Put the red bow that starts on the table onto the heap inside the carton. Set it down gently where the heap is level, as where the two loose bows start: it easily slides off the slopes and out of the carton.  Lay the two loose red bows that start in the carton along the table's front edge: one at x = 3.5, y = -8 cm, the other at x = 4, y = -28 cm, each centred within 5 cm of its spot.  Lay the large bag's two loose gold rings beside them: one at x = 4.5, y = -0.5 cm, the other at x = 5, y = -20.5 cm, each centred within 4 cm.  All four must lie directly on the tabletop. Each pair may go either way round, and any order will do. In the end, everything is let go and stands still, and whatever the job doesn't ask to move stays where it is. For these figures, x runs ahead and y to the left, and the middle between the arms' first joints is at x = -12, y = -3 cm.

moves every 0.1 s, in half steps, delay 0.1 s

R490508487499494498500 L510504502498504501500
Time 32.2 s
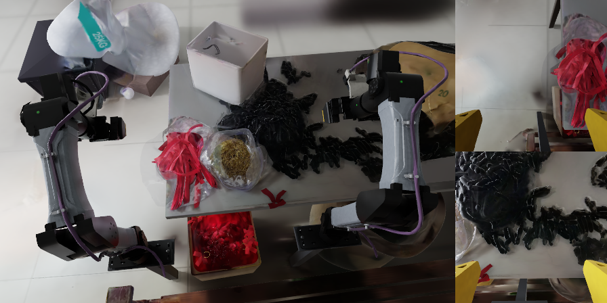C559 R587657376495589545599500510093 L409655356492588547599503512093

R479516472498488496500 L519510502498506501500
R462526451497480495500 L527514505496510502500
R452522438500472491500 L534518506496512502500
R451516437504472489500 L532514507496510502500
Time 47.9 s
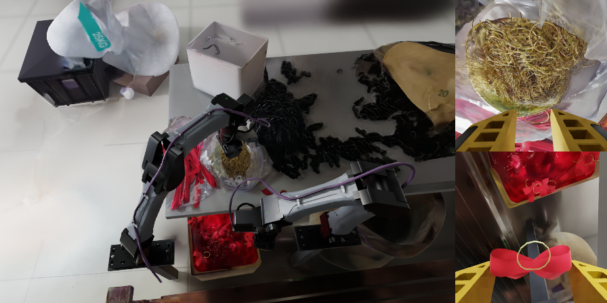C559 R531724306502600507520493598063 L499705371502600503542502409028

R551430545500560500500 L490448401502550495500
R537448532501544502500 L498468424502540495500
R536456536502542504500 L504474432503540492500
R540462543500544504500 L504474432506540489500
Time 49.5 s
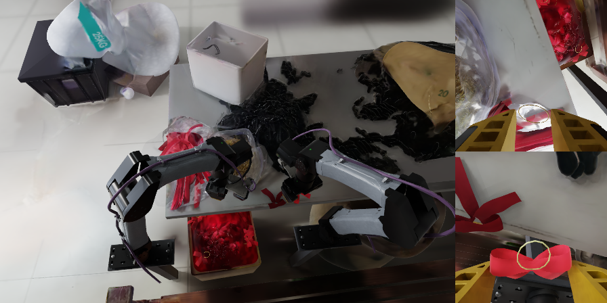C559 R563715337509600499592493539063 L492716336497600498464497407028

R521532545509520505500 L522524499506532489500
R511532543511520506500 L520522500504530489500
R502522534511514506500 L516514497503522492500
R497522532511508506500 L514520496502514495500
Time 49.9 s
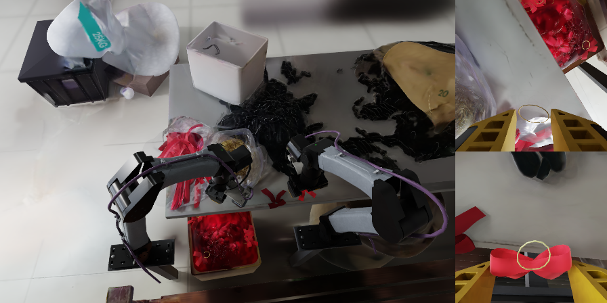C559 R568720340509600496595493529063 L493720336499600500452500412028

R494520529513502505500 L514522496500508496500
R496524526511502504500 L509526496
R495516522511500504500 L506520495
R493512523511500504500 L509514496
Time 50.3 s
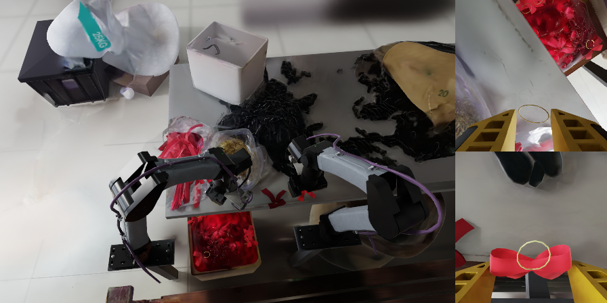C559 R569724341508600497596493527063 L494724335500600500449500414028

R492512521511498504500 L509512496
R492516521511498504500 L509514496
R493516519510500502500 L506518493
R492516521511500504500 L506518495
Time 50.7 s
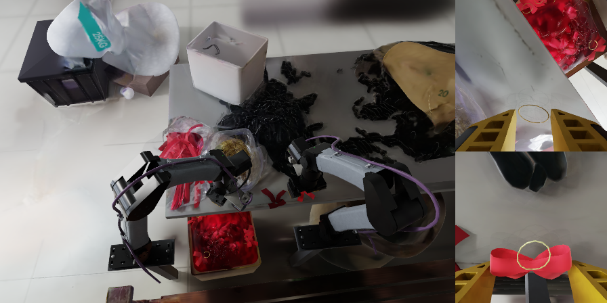C559 R569727342508600497596493527063 L494726336501600501448501414028

R492510521511500504500 L506512495
R493504519511500504500 L506506495
R493500519510500502500 L506502495
R493498519508500503515 L506500493499502498514
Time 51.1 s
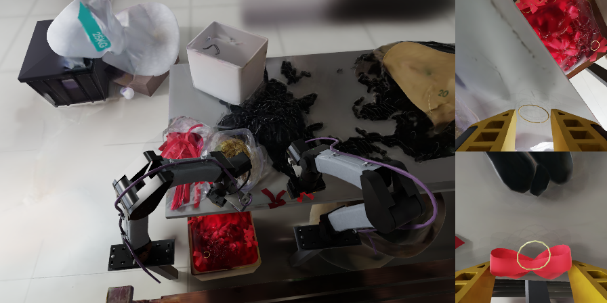C559 R569729342508600498596493527063 L494728336501600501448501414028

R494498516508500503515 L506500493499502498512
R494496516508500503510 L506498493499502498507
R494496516508500503500 L504498494
R496496511505500502500 L503498497
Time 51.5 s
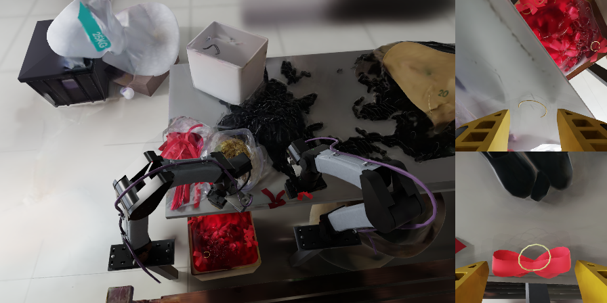C559 R568729343507600499596493527077 L495728335501600501448501415040

R497496508
R498496505 L503498497
R500496504 L504498498
R500496504 L502498499
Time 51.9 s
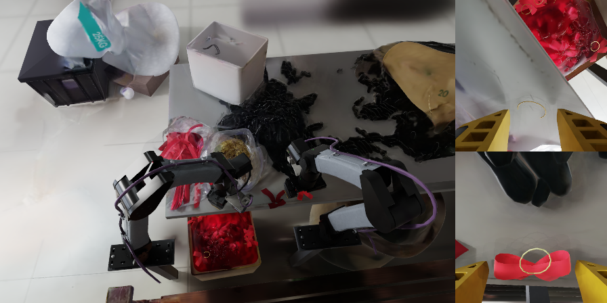C559 R568729344507600500596494527077 L495729335501600501448501415040

R500496504
R499496503
R499496503
R499496503
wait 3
L500472500
L500448500
L489420496500496500500
